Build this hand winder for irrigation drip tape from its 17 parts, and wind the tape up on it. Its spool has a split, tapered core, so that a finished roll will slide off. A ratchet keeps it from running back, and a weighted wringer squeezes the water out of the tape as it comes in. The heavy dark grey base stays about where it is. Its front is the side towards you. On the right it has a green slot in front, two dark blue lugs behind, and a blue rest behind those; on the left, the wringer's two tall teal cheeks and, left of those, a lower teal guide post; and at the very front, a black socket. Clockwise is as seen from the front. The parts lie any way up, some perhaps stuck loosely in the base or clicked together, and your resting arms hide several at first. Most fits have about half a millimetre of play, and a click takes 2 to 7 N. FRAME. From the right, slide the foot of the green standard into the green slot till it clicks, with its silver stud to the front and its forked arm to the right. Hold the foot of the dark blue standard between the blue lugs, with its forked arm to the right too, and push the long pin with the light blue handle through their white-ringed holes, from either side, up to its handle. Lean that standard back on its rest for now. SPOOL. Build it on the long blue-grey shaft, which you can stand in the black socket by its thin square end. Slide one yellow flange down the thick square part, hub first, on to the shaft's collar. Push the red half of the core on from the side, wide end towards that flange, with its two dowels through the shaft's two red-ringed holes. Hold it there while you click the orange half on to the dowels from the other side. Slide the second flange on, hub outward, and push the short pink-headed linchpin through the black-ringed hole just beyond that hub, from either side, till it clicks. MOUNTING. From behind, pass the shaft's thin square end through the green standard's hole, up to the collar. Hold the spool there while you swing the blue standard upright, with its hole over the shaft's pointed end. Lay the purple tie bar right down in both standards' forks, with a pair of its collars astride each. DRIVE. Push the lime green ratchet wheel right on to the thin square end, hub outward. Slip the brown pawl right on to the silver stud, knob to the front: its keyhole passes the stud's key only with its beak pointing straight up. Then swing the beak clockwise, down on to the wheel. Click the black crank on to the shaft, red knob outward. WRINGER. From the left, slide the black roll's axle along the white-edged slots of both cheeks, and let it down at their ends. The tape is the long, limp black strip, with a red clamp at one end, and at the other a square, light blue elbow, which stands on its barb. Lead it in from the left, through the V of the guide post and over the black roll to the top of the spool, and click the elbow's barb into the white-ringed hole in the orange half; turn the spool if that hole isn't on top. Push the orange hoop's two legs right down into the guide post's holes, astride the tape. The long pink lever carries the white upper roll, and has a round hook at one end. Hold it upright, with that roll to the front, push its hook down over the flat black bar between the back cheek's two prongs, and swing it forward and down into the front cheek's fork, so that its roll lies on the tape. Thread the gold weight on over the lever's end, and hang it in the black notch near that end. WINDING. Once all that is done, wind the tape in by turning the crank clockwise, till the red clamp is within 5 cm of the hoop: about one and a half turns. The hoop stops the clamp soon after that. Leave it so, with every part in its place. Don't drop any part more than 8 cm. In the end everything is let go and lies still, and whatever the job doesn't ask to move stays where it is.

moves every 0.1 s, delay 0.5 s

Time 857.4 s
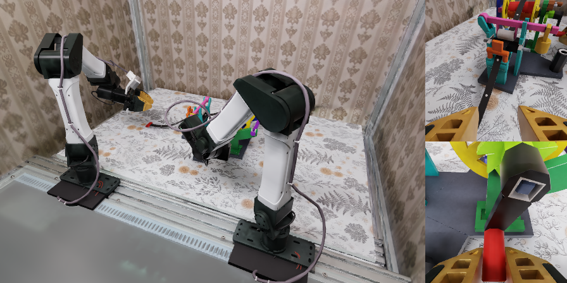C535 R514638429536551578592495461015 L442617473595530505506496400034

R507458498505501503500
R512462496505502503500
R516467494503502501500
R518474493
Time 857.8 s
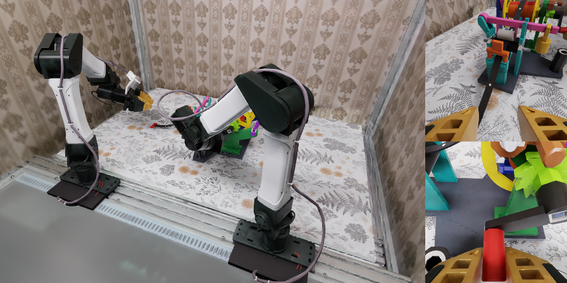C535 R508632431534553578593496463015 L442617473595530505506496400034

R521478493502501500500
R521481493
R521484493502500501500
R521489492
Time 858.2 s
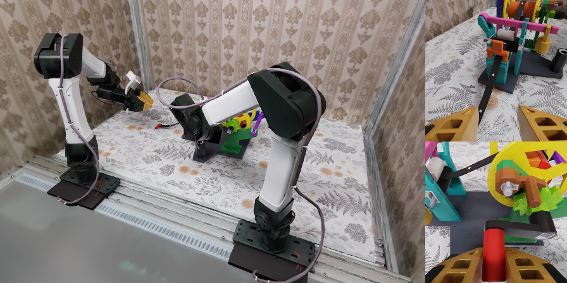C535 R507622431531551580593502463015 L442617473595530505506496400034

R520492492
R520496493502499502500
R520498493
R520502493503499502500
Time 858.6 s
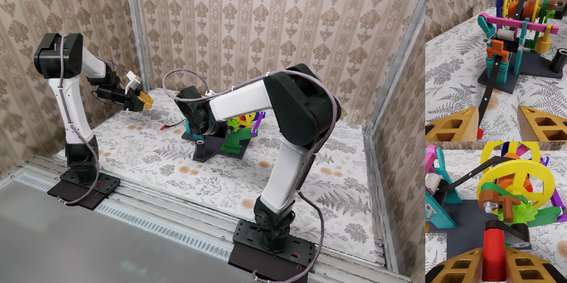C535 R512616430532550581593502462015 L442617473595530505506496400034

R518505494503498503500
R516509496503498504500
R513512498503498505500
R509515500504498505500
